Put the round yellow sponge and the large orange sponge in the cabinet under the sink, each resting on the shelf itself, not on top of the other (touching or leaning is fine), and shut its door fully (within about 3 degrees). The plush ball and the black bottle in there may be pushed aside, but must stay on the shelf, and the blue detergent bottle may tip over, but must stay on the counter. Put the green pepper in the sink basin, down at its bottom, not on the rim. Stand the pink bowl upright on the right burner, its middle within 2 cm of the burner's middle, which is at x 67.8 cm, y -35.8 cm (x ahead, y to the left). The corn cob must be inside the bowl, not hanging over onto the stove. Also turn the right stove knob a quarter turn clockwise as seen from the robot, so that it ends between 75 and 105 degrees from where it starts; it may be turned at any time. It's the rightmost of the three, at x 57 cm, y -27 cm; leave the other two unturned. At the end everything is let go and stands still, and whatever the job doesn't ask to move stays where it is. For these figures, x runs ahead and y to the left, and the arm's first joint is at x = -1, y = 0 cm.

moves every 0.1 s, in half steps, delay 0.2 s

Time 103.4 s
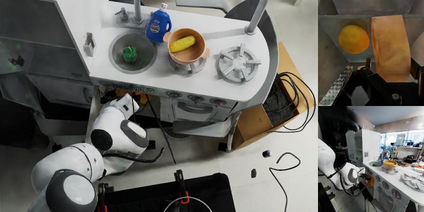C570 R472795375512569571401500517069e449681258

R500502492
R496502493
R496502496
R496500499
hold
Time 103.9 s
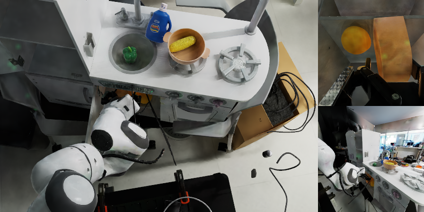C570 R472796374512570571401500517069e449681258

hold
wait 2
R501488484499498499500
R502474466496498499500
R501458449493496499500
R500446436490496499500
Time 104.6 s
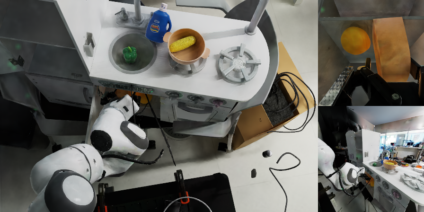C570 R472795372513570570401501517069e449678257

R498434426484498502500
R499428419482500505500
R492420407475504506500
R484414397469506509500
R456406389465512511484
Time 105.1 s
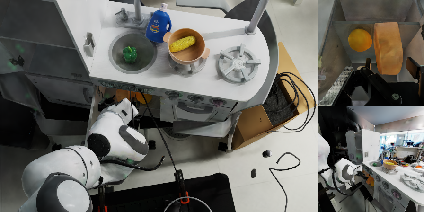C570 R472786361511576564401501515069e450662253

R432400386464516512484
R401400392466520512469
R378404399471522511480
R362418410475524509460
R355432423479530508469
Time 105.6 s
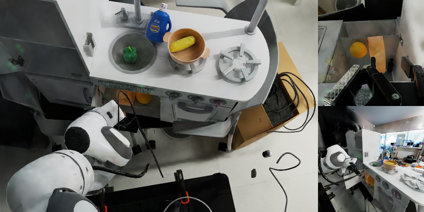C570 R457770344511588546403500522044e457636242

R372496443485530508466
R393554465490530505477
R453608491499524501487e424580522
R506640511503520497500
R564622525508514497500
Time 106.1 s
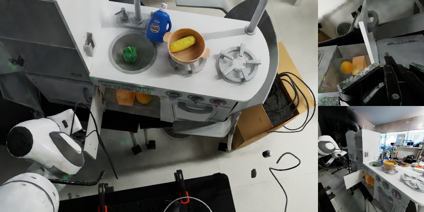C570 R431766327511594533405500532001e457628232

R599590533513510498500
R618552538514506500500
R630524537516502498500
R634508544517498497500
R636504549517496497500
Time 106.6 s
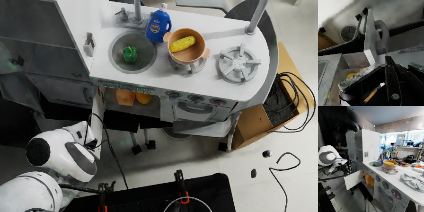C570 R446782328514592536406501534001e452636238

R630504560517494497500
R628504571515494495500
R620506586515494495500
R613506596517492494500
R598506601517492494500
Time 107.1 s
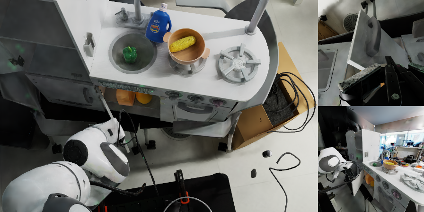C570 R467781334513590542404500529001e457638245

R582508605515494495500
R565510603515494495500
R554512600514494497500
R544514594514494497500
R536516590513494498500
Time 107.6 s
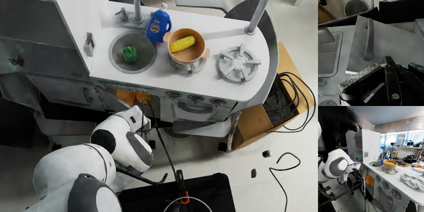C570 R481780347513587548403500525001e463642253

R531518584511494497500
R526518580510496498500
R520518563508496500500
R514518549507498498500
R510518537
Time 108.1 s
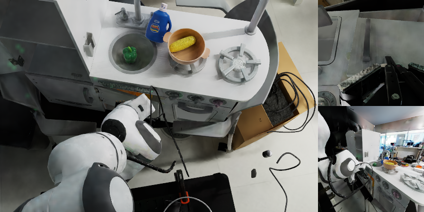C570 R485780357512584552403500523001e466645258

R508518529
R508516527
R509516525
R509514522
R509510517
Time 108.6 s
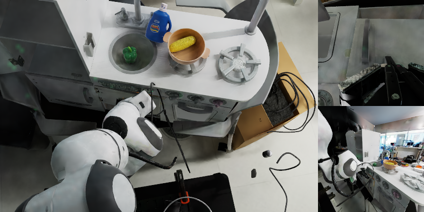C570 R485781360512584553402501521001e467647260

R506506511
R505500510
R503494508
R503492508
R503490508
